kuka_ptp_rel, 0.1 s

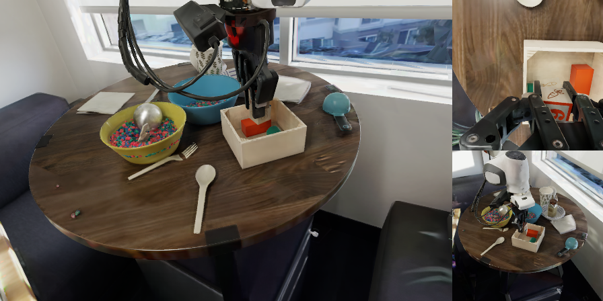R joints -8 17 -20 -106 10 124 -7, 569 -277 109, 4 2 -100, 45 89 4, 31. Camera 237 -578 362, 51 60 -61, 71 -70 -10

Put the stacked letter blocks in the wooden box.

PTP_REL {A1 0.15, A2 0.10, A3 0.07, A4 0.11, A5 -0.01, A6 0.00, A7 0.27}
GRIP(0.0)
